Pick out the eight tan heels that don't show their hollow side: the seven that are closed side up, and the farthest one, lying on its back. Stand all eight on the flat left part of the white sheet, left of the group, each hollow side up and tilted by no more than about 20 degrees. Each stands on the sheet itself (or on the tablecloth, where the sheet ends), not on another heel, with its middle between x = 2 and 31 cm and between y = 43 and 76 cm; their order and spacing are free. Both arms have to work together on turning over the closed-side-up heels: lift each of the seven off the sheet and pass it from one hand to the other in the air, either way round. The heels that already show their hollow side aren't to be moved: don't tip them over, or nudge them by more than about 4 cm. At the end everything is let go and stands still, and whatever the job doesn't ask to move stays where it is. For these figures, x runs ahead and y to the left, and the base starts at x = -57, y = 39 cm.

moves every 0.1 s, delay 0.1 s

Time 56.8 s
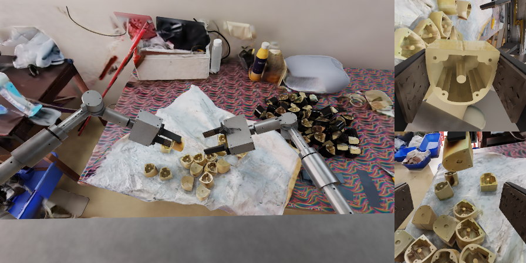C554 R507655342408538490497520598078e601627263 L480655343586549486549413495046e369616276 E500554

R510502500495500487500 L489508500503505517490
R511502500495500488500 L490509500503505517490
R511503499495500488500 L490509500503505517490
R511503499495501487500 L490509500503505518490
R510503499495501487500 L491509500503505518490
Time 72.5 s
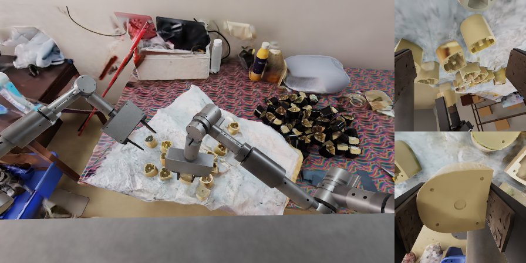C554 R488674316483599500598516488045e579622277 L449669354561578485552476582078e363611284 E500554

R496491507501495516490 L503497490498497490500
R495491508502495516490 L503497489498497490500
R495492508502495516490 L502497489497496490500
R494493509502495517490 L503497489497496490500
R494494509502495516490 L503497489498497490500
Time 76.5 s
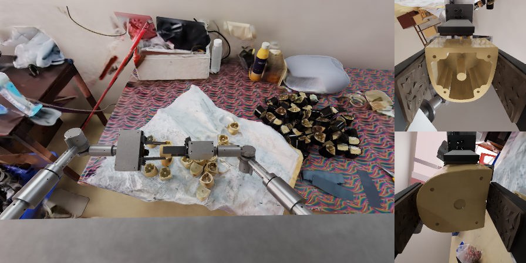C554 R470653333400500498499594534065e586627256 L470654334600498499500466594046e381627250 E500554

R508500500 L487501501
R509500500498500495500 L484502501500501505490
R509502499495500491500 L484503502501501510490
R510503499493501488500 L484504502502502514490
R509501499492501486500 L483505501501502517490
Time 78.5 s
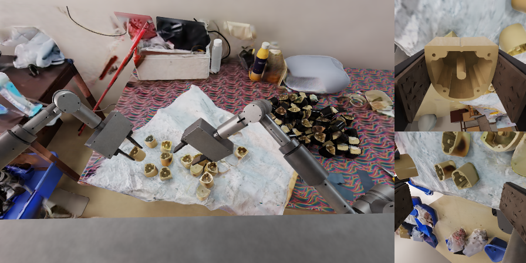C554 R488656329438579498576559474078e598625272 L439667338545589490542489590046e356613270 E500554

R507503495495508486500 L492514503502503518490
R506503496496508486500 L495515502501502515490
R505504496496508486500 L498515502501502512490
R505505496496508486500 L499517501501501506490
R504505497497507487500 L500517501e507506495
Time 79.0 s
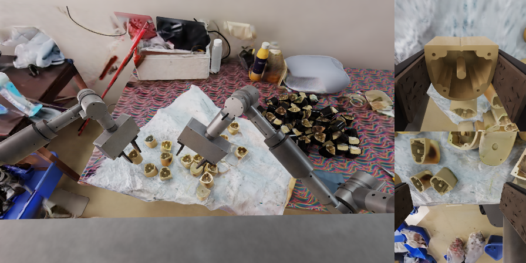C554 R491658326461592499583535457078e589623278 L436675339519598491547499588046e360611279 E500554

R502503498499504492500 L500512500e505505495
R502504498499505492500 L501510498
R503506498498507489500 L500510500
R502504499499505492500 L500507501
R501504499500505492500 L499506500
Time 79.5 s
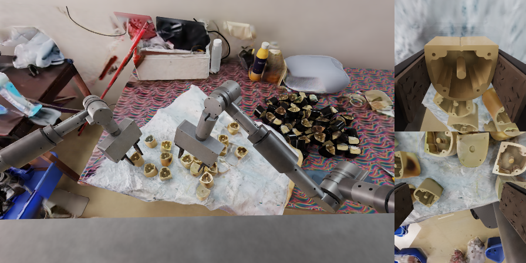C554 R493660325479598500583518447078e580620283 L436681339519598491547499588046e362613277 E500554

R502506499499506490500 L499506500
R502506499499505490500 L500506500
R500504500500504493500 L500505500
R500504500500504494500 L500505500
R501505499500504494500 L500506500
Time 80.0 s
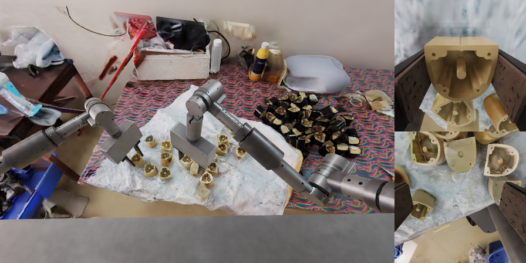C554 R494663325495600500579504439078e574617286 L435684339519598491547499588046e362613277 E500554

R500503500500502496500 L500504500
hold
hold
hold
hold
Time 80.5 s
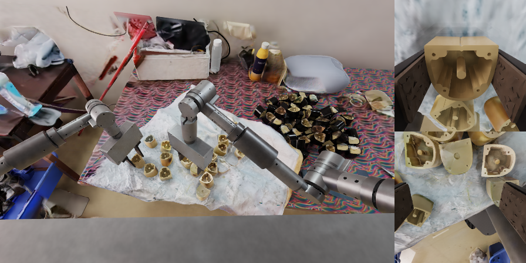C554 R494664325499600500577500437078e571616286 L435685339519598491547499588046e362613277 E500554

R499507499500500500474 L500500500500500500514
R498515498500499500474 L499500500500500500513
R499520499500499500492 L499500501500500500508
R499522499
R499522499 L499494500
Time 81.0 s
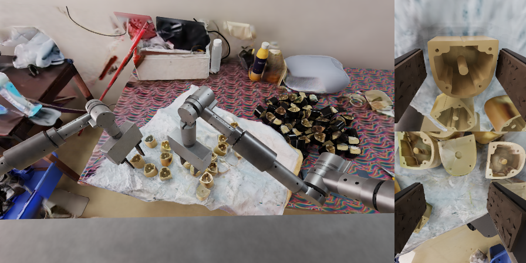C554 R493670325499600500578501437054e571617285 L435685339519598491547499588060e362613277 E500554

R500522499 L499489500
R500518499 L498482502
R500515500 L495478503
R501514501 L497484503501503498519
R502515501 L500491501502506495519
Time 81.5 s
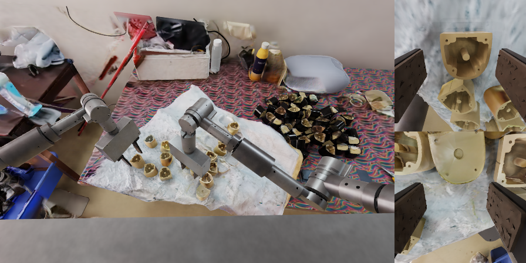C554 R493680324499600500578501437054e572618283 L434678339519598490549499587066e361612277 E500554

R502514502 L501493500503508493505
R503514504 L501494500504509492500
R505511506 L502494500504510491500
R508508508 L502494500504510491500
R508504509 L503495500505509491500
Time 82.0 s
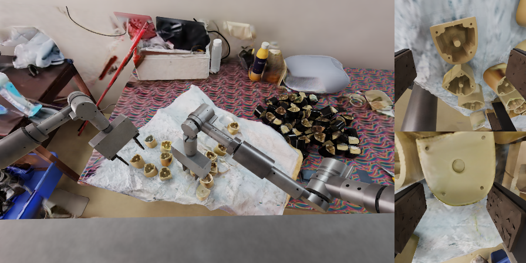C554 R494686326499600500578501437054e573619282 L436674340531595493562485577078e356611274 E500554

R507501508 L504495500505509491500
R506500507 L504495500505508491500
R506500507 L504495501505508491500e497503487
R504501505500500500460 L504496500505509491500e498504487
R501502502500500500460 L506496500506508490500
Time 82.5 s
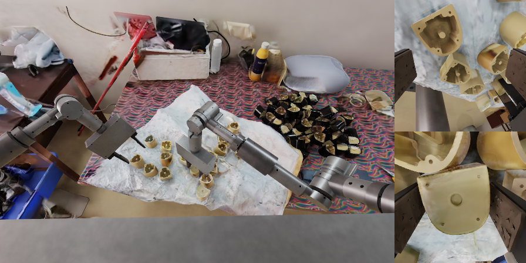C554 R498687330500600500578500437050e576619284 L438670340546589496571466562078e352611268 E500554

R500501500500499500460 L506496500506507491500
R500501500500499500460 L505496499506508491500
R500494500500500500460 L505496500507508491500
R500486500 L505497500507507491500
R500480500 L506497500507507490500
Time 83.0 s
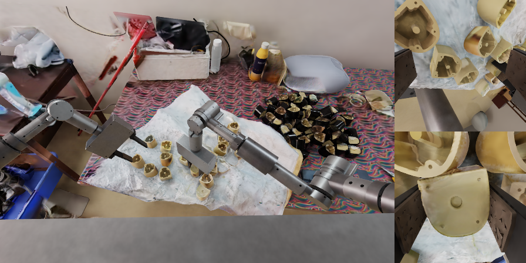C554 R498686330500600500578500437046e576619284 L442668340561580498572446544078e351612262 E500554

R500476500 L506497500507507491500
R498479501500501505490 L506496500507506491500
R496484502499502510490 L506496500508506490500
R494486503497502515490 L506497500508506491500
R493487504497503517490 L506497500508506491500
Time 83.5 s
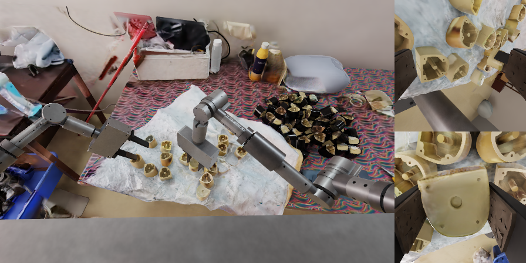C554 R497675331489599498576507436046e578619284 L445666340574568500566429525078e352614257 E500554

R491488505497504518490 L506496500508506491500
R489490505496503518490 L506496500508505491500
R489492506496503517490 L507496501509505490500
R488492506497503518490 L506496500509504490500
R487492506497503518490 L506496500509504491500
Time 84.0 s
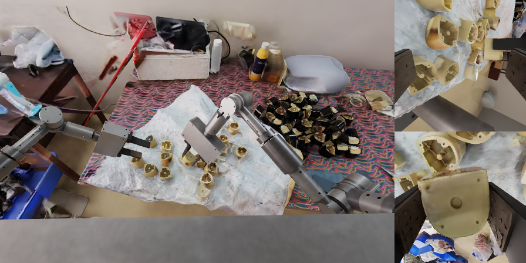C554 R491669334457590493567527431046e585623277 L449663340584554502553416504078e355616253 E500554

R487493506496504518490 L506496500509504491500
R486493506496504518490 L506495501510503491500
R486493506497503518490 L506496501510503491500
R486493506497503518490 L506496500509503491500
R486493506496504517490 L506495500510503491500
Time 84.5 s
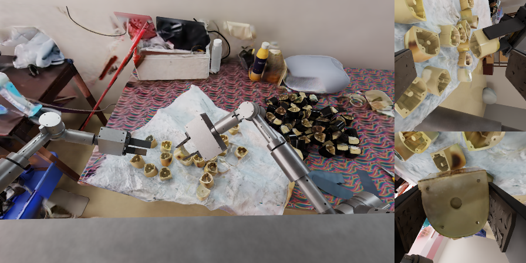C554 R483664338428569492550543425046e586625269 L452661340592538504538409483078e360619250 E500554

R486492505496503518490 L506495500510502491500
R486491505496503518490 L506495500510502491500
R486491505496504518490e486499489 L505495501511502491500
R486491504497503518490 L506495501510501491500
R488491503496503518490 L508492501510501491500
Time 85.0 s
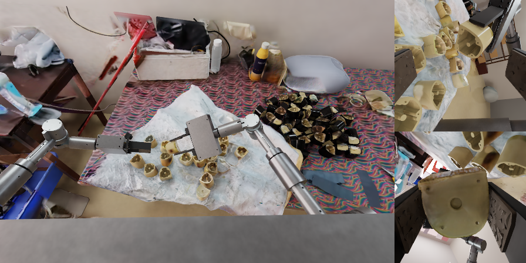C554 R476659341409541493529552420046e581625263 L455659340597521506522410463078e366622248 E500554

R489490503496504518490 L509489501511501491500
R490489503496504518490 L509489501511500491500
R490489502496503518490 L508489501511499491500
R492491501497502515490 L506490501509499493500
R494492500498502512490 L505492500507499494500
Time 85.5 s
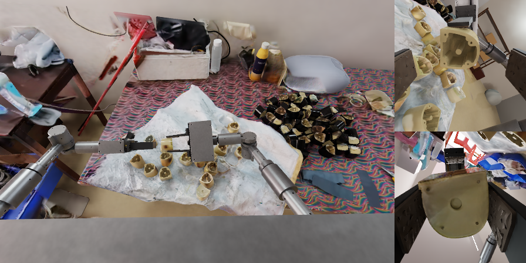C554 R471655342400509497507551414046e575624261 L459654340600504508508417444078e373625248 E500554

R497495500499502507490 L503495500504500497500
Re504501501
Re506502502
hold
hold
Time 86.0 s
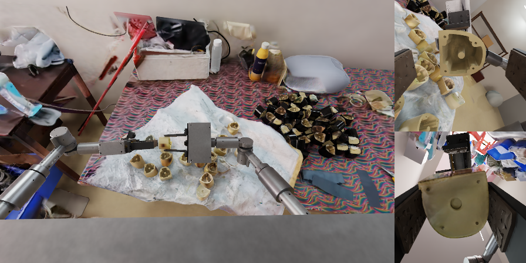C554 R469652341400500499501550414046e574624262 L460652340600500509505420440078e375625248 E500554

hold
hold
hold
L506500501502505499484
L513499502504509498484
L517498503503506499495
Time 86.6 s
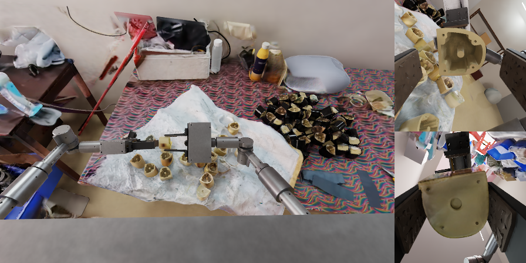C554 R469652342400500499501550414046e574624262 L462652340600499504502421439066e375625251 E500554

L518498502
L514500500
Re507502503 L511500499
Re508502504 L506500500500500500460
L503500500500500500460
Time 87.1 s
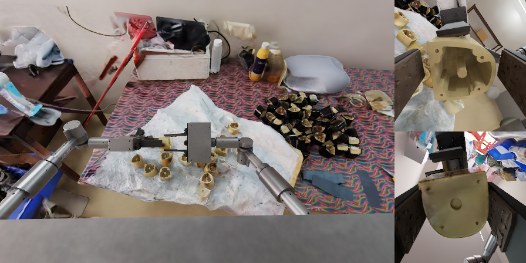C554 R469652342400500499501551414046e575624262 L468651341600498501499422437055e378625256 E500554

L501500500500500500460
L500500500500500500460
R501500500500499500533 L500501500500500500460
R501500500500500500533
R508501499500500500524 L493501500
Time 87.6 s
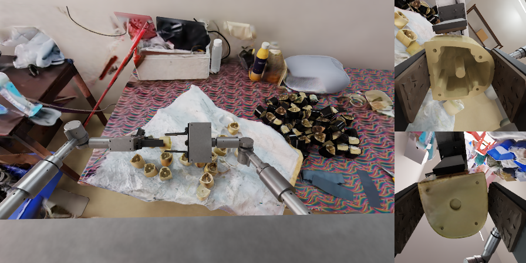C554 R469652342400500499501551414065e577624262 L468651341600498501499422437045e378625256 E500554

R514501498 L487501501
R516502496500499496500 L484502503499500505490
R516502493501498492500 L483504504498500510490
R515502492503498488500 L482506504498501515490
R514503491504497486500 L482506504498501518490
